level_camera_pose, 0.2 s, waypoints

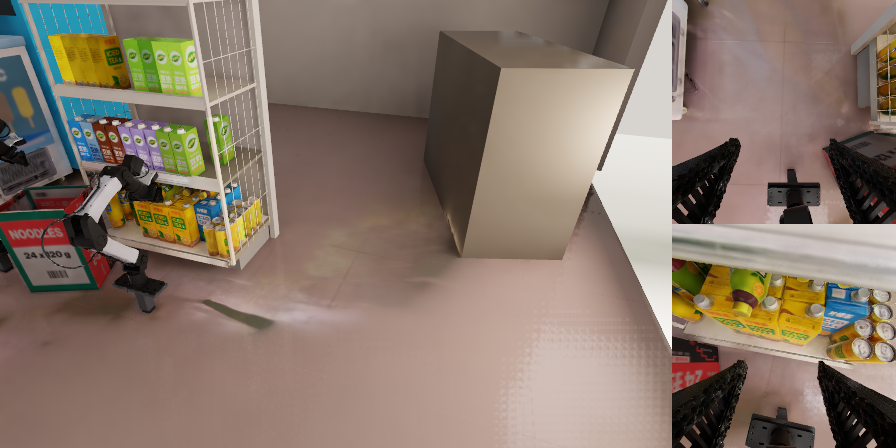R -762 785 1448, 10 77 64, 99 0 -16, 76. L -1540 764 1781, 15 89 43, 94 0 -33, 94. Camera 1074, 0 53 85, 100 0 0
R310696612510577564599500484076 L115691695515589543594500467094

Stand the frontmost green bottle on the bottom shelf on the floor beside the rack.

R306694619515561578598501480067
